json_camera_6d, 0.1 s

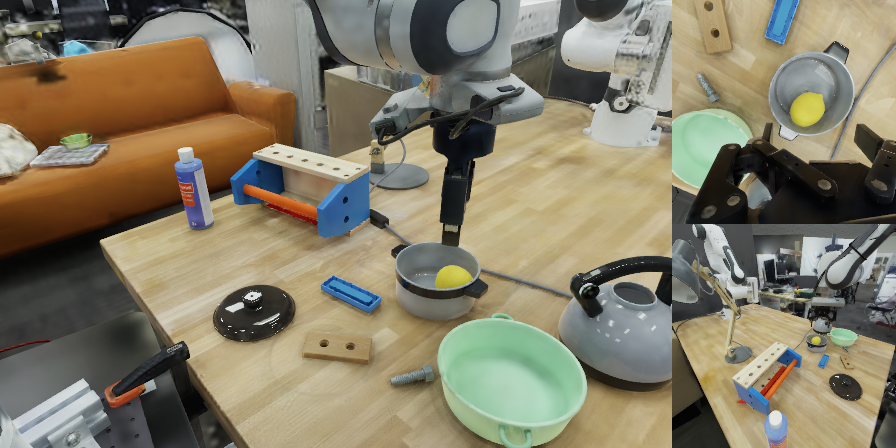R 163 5 626, 4 87 50, 32 -48 81, 88. Camera 451, -5 -87 -49
{"arm": {"position": [0.163, 0.005, 0.626], "rotation": [-0.946, -0.127, 0.297, 0.321, -0.484, 0.814], "gripper": 0.088}}

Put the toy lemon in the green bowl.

{"arm": {"position": [0.171, 0.020, 0.638], "rotation": [-0.941, -0.123, 0.316, 0.335, -0.485, 0.808], "gripper": 0.088}}
